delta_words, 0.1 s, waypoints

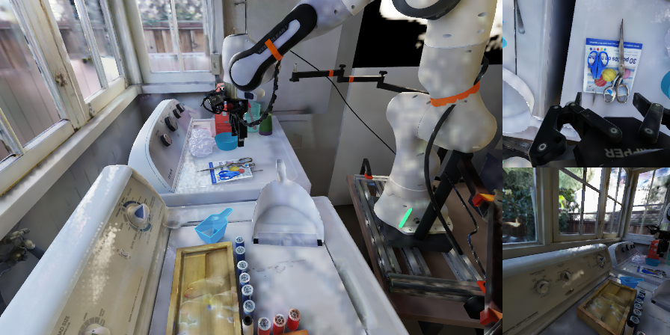R -51 409 815, -3 100 0, -31 -1 95, 88. Camera 558, 0 54 84, 100 0 0

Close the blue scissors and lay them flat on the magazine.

R right 11 up 1 near 3 cw 1 tipright 2 close 1
